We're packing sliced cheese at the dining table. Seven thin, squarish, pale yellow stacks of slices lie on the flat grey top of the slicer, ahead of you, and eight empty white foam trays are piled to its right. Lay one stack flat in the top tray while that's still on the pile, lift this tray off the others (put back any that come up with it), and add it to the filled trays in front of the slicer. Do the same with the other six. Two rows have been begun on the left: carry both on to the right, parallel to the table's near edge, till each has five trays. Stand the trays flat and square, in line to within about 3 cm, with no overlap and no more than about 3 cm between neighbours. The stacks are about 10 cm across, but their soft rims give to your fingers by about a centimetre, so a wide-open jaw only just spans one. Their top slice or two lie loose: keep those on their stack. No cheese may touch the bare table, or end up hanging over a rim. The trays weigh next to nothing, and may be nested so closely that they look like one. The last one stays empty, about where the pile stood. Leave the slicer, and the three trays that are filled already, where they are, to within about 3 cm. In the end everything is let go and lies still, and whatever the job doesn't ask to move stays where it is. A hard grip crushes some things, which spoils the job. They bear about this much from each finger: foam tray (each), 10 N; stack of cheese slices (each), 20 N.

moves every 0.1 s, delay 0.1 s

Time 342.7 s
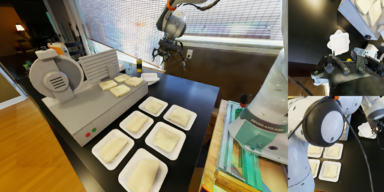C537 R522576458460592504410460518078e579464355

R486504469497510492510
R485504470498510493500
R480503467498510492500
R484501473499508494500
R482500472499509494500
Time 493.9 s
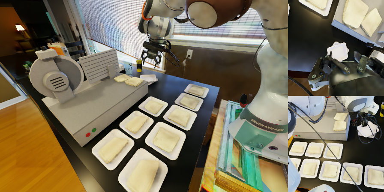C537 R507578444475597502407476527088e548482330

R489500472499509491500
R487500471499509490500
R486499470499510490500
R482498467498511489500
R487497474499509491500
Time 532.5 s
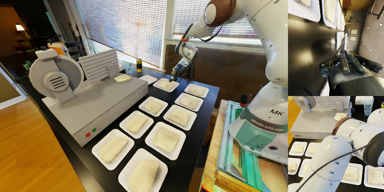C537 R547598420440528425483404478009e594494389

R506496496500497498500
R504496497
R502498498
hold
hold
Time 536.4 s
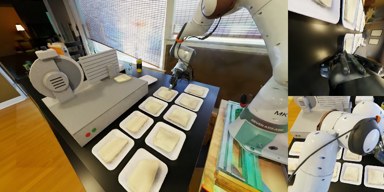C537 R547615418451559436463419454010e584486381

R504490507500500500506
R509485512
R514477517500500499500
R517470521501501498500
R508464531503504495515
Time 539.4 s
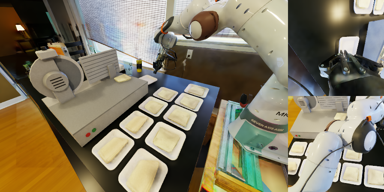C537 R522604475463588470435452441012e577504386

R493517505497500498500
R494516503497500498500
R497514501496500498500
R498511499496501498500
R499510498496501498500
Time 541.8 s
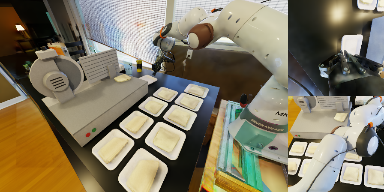C537 R521609476465588468434452442012e577514389

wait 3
R496502501
R494505502
R493507503
R493509503
R494512502
R494512503
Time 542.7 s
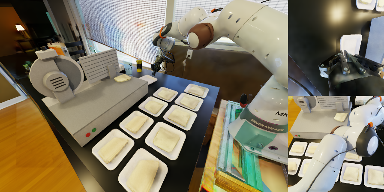C537 R519609475464587467434451442012e577514388

R495513503
R495513504
R495513504
R495512505
R496511506
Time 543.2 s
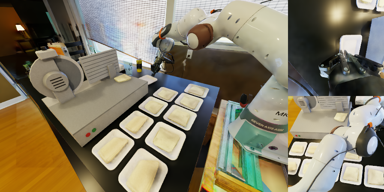C537 R518611474464587466435451442012e577514388

R497510506
R498509506
R498508507
R498508506
R497508506
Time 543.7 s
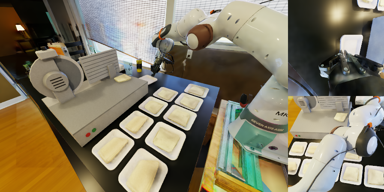C537 R518612474464587467434451442012e576515388

R497506505
R497503504
R498500503
R499499503
R500498502
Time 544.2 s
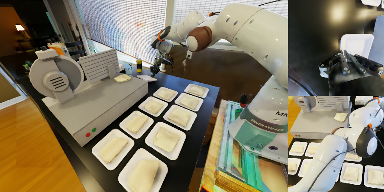C537 R517614475465588468434452441012e576517388

R501498501
hold
hold
hold
hold
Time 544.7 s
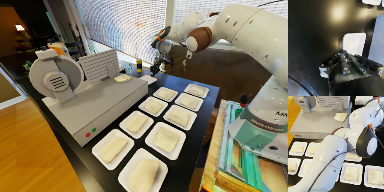C537 R517614476465588469434453442012e576517389

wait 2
R499500497
R497499495
R497500496
R498500496
R498500496
R499500496
R499500496
R499500496
R499500496
R499500497
R500500497
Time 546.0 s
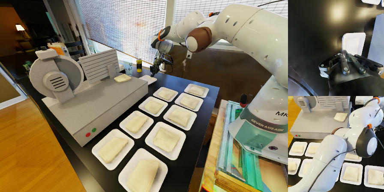C537 R516614476464588468434452442012e576517388

R501499498
R502499499
R501498499
R501498500
R501498500
R501497500
R501497500
R501498500
R501498500
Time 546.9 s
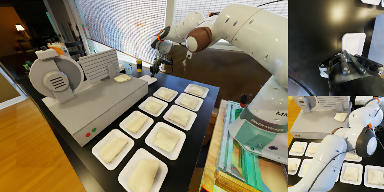C537 R516614475464588468434452442012e576517388

hold
hold
hold
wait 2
R500500499500499500495
R500500500500499500495
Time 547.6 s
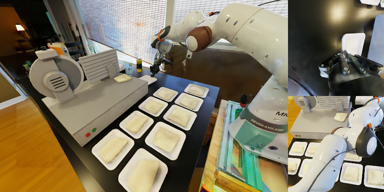C537 R517613475464588468434452442010e576516388

hold
hold
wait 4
R500496501
R500492501
R500488501
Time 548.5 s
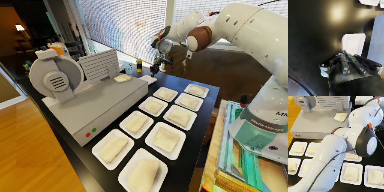C537 R517613475464588468434452442007e576516388

R500485501
R501484501
R502484500
R502489500
R503495499
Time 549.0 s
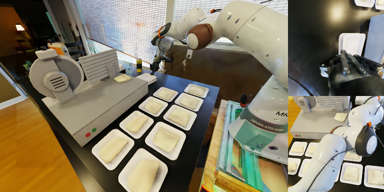C537 R516607475464587468435451442007e576514388

R503499499
R504502498
R504502498
R504502499
R503501499
hold
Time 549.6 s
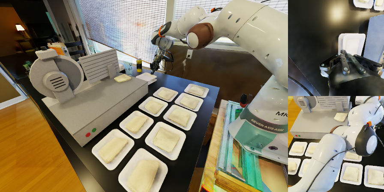C537 R517607475464588468435452442007e576513388

hold
hold
hold
hold
hold
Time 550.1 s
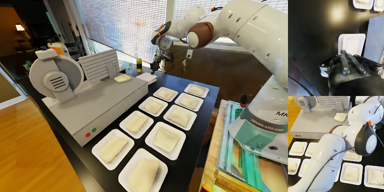C537 R517607475465588467435452441007e576512387

hold
R499501501
R500501499500505500500
R501501497500508500500
R502501493501515500500
R502499489501520501500
R502497484500524502500
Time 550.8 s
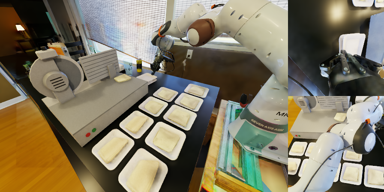C537 R518608475463589472428454449007e574507385

R504495480500526502500
R506494478500527502500
R507494478500528502500
R507495478500528502500
R506495479500528502500
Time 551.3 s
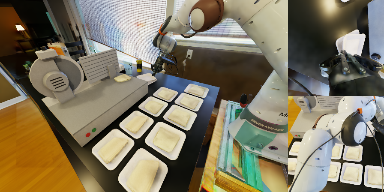C537 R519608470457589484416454471007e571494378

R506495481501526502500
R505495484501524502500
R503494489501517502500
R502494494501512502500
R501495499501509502500
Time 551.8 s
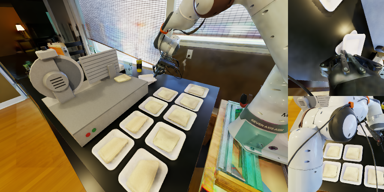C537 R521608463455589497411455495007e570483370

R500498503501507502500
R498500505501505502500
R496503506501504502500
R495505507501503502500
R494505508502502502500
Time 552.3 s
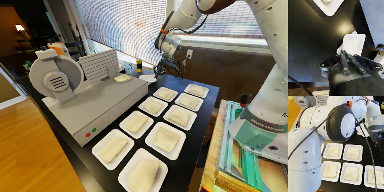C537 R523609461455589498411455499007e570482368

R494504509502502502500
R493504510502502502500
R493503510502502502500
R493503510502501502500
R492503510502501502500
R492503510502501502500
R493503509
